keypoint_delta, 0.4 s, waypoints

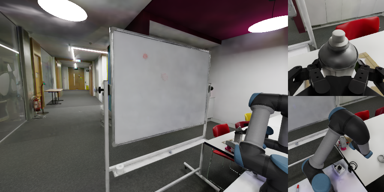R 1028 515 1166, -7 50 87, 100 0 7, 63. Camera 654, 0 13 99, 100 -3 0

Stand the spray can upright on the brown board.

R500518500540500503460500497
